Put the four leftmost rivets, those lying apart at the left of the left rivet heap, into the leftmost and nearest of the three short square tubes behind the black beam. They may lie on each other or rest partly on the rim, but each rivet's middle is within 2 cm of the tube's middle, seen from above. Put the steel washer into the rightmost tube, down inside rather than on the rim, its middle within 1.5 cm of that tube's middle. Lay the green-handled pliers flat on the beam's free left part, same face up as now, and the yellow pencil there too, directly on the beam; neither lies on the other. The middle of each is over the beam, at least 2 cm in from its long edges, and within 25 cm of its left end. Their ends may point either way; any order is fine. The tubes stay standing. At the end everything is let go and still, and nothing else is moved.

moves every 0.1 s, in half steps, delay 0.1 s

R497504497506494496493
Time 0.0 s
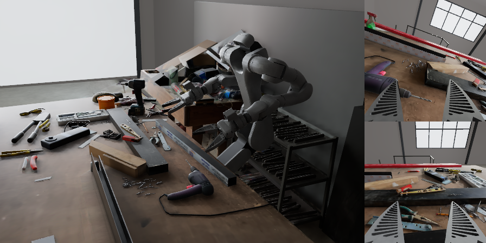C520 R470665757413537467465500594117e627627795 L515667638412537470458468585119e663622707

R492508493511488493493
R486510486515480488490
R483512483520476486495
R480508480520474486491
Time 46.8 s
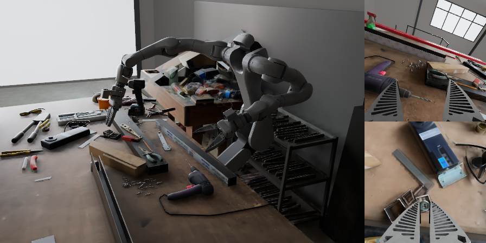C520 R381692756468593482451500587022e481588796 L515667638412537470458468585119e663622707

R493520495
R496518499
R496514499
R496512499
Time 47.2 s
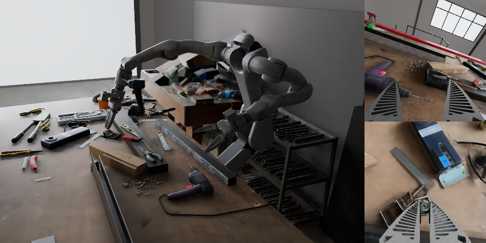C520 R381695756468593482451500587022e480590794 L515667638412537470458468585119e663622707

R496512499
R498512499
R498512499
R498508499
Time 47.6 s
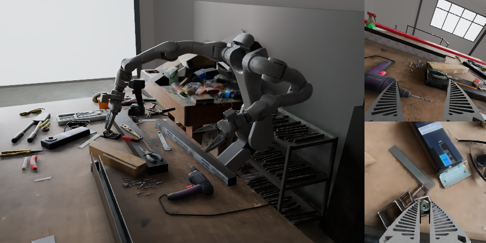C520 R381697756468593482451500587022e480592793 L515667638412537470458468585119e663622707

R496504499
R496502499
hold
hold
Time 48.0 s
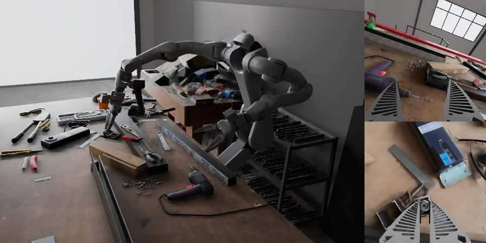C520 R381697756468593482451500587022e480592793 L515667638412537470458468585119e663622707

hold
hold
hold
hold
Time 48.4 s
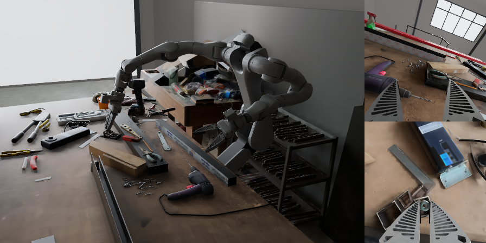C520 R381697756468593482450500587022e480592793 L515667638412537470458468585119e662624706

R500500500500500500514 L483506483501500492494
R500500500500500500509 L468512465504502484494
L448504456505504481479e400660406
L437500452503504480482e346674385
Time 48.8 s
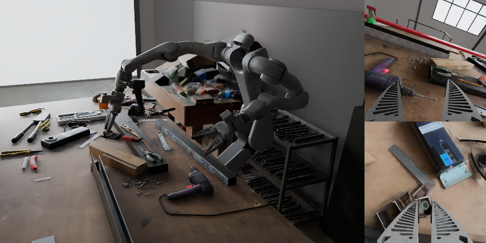C520 R381697756468593482450500587030e480592793 L511673631418550472454471584096e651641695

L436496453499506480494
R499482502 L434494448500504481491e397574280
R501464503 L440508438501504475490e414524244
R501454503 L444516425501504468495e471418158
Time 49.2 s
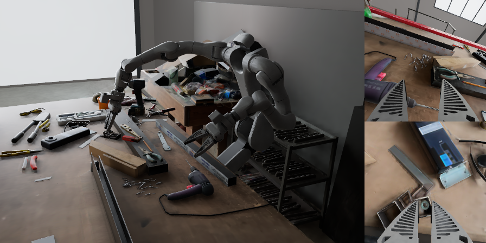C520 R381695756468593482450500587030e481590795 L501673628420555475454472584082e638653672

R504454529499504502500 L445520406502502460489e478306096
R509456552 L448532392502500452489e452220098
R511456557499506502500 L457550384505496444495e412206156
R511460564499506502500 L459560372505492440489e370204219
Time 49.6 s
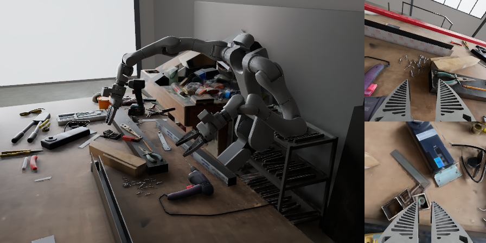C520 R382687763467593482452500588030e482584802 L491673624423561482459474587069e633639635

R513466569 L455556358501488439489e338208282
R508480548 L470534366495486454496e367264356
R509480539499504502500e517498536 L469512355491486461500e371292409
R514476554499506502500e525498547 L458504374490490469483e375368446
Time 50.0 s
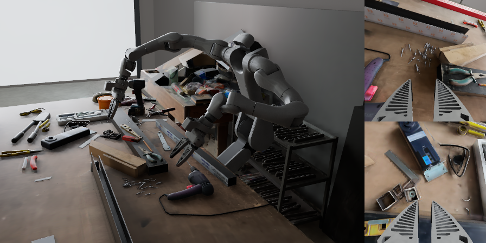C520 R384681772465592482453500588030e486581811 L487687613446583486452483586058e615610608

R518474573500508500500 L437478392492496480483
R517472570 L426476422497500484493e386488480
R516474563499504502500 L418482432500502483490e370476483
R513476552 L419480435502502484489e369466491
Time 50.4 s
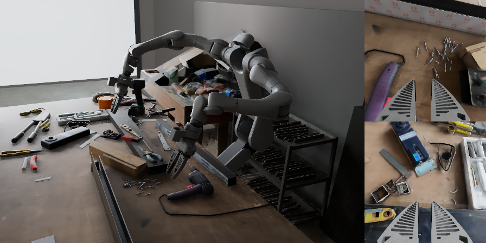C520 R387677785464592483456500590030e491580819 L481692599461591484449493585034e593599602

R512480545500504500500 L422476438501502485495e377468498
R510486531 L432468452501502492500e402472505
R507492515 L446472472499502496495
R504498506 L466492481500502494495
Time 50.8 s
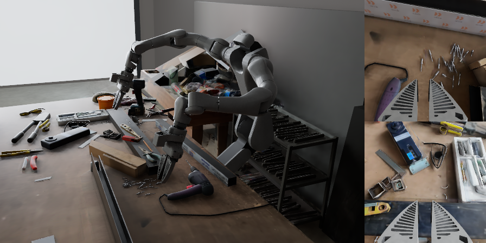C520 R388674792463592483458500591030e494579823 L471691589470594485449497586025e575595602

R504500501 L478504486500502494500
R503502503 L481504487500502494500e459472508
R503502503e503508503 L486504493e463466508
R503502503 L476482485500500500500
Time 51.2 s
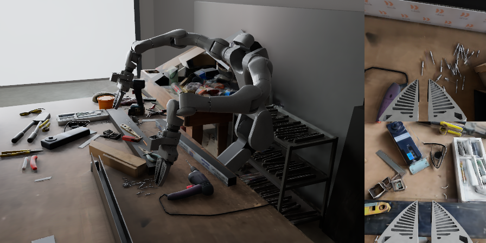C520 R388673791463591483458500591030e494579823 L469694588475596487450499587022e566593604

R507506505 L481488487
R503502503 L488498493501500498500
L491502495501500496500e473476509
L491502495e471470511
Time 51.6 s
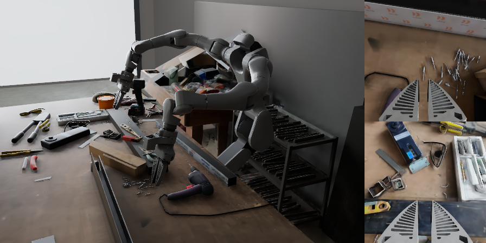C520 R389674792464592484458500591030e494579823 L468696586478597487450500587022e562589605

L483484494
L486486497
L496496501
hold
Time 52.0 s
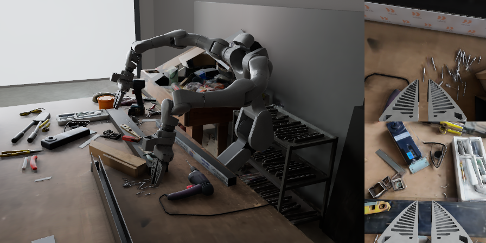C520 R389674792464592484458500591030e494579824 L466694585477596487450500586022e559587606

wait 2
L487512495500504500495
L476524489500508500495
L469532487501512498500
L464534487501512498500
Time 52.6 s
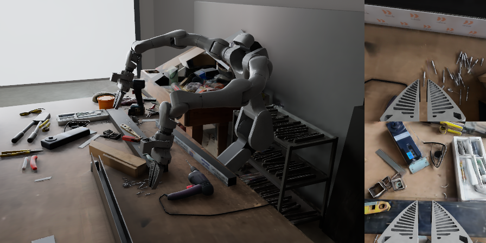C520 R389674792464592484458500591030e494579824 L462698582476596487454500589017e554587609

L477524498501508498500
L489516507
L499512502
L501510498
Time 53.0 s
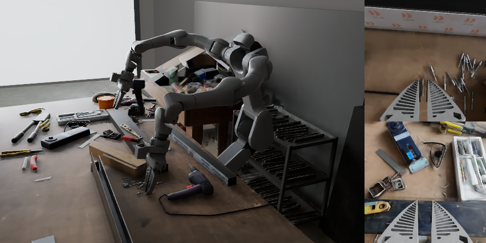C520 R389674792464592484458500591030e494579824 L458702582476596489457500590017e547586613

L503510497e495490502
L505510498e497488503
L500500500
L500500500
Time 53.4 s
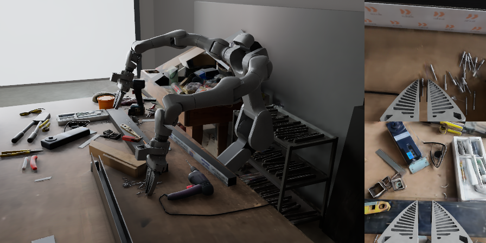C520 R389674792464592484458500591030e494579824 L458702582476596489457499590017e547586613

L511506498
L507498498
L503498499
Le492494505
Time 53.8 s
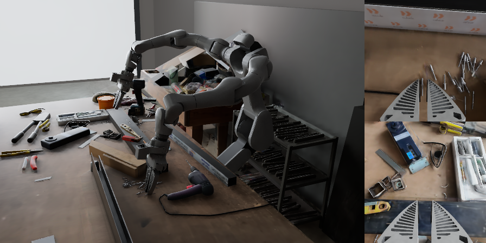C520 R389674792464592484458500591030e494579824 L460703582477597489457500590017e548586613

Le492494505
L495492496e494496504
L495494492
L495498490e488492509
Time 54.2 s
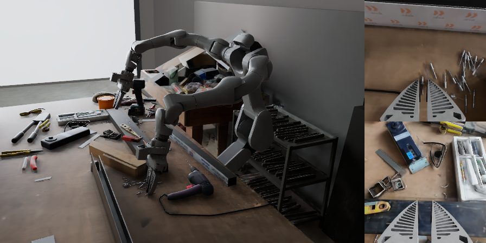C520 R389674792464592484458500591030e494579824 L459703583477597489457500590017e547585613

L499502491e486492510
L493498495
L493500495
hold
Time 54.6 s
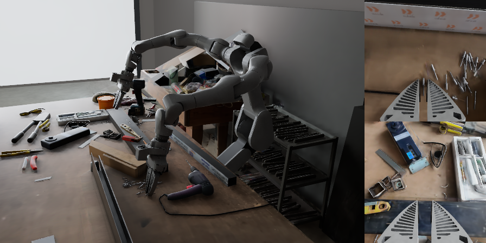C520 R389674792464592484458500591030e494579824 L459703582476597489457500590017e546584614

L501500496500500500495
L501500496500500500495
L502500494499500497494
L501500496499500497495
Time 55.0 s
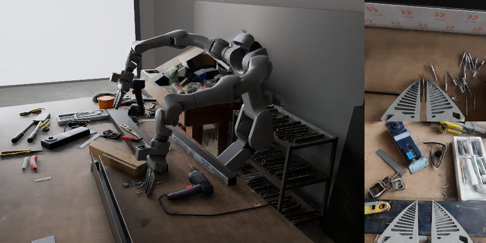C520 R389674792464592484458500591030e494579824 L459703581477597489457500590007e546584614

L501500504500500500495
L502500501500500500495
L503502499500500500495
L503502499500500500495
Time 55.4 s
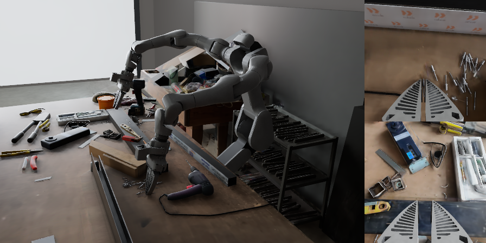C520 R389674792464592484458500591030e494579824 L459703581477597489457500590006e546583614

L502486501500500500506
L500468500
L497440501
L497420501
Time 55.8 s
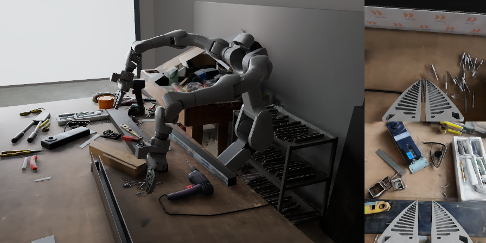C520 R389674792464592484458500591030e494579824 L460698581477597489457500590006e546581613

L496422499
L497430497
L498458499
L499480497
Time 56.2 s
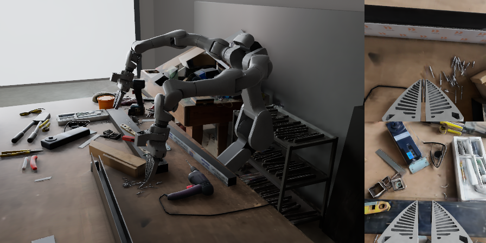C520 R389674792464592484458500591030e494579824 L459686581477597489457500590006e548576613

L500494500e497490503
L499496502e496490505
L491488501
L491492501
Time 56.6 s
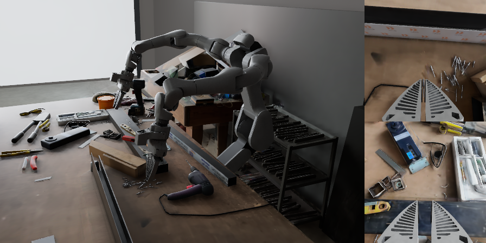C520 R389674792464592484458500591030e494579824 L459685581477597489457500590006e548575613

hold
hold
hold
hold
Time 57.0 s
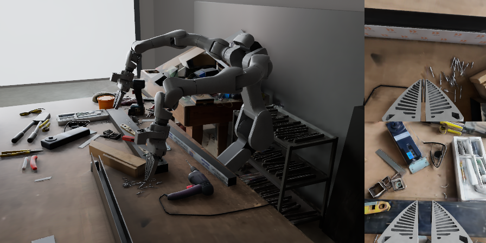C520 R389674792464592484458500591030e494579824 L460685581477597489457500590006e548574613

hold
hold
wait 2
L491494524501502503500
L480490548501504504500
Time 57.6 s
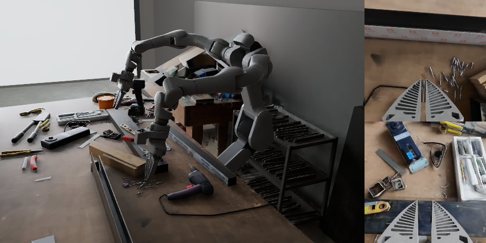C520 R389674792464592484458500591030e494579824 L458685583476596489457499590006e548574613

L477490558501506504500
L479494563501506504500
L478494562500506506500
L478496562502506507500
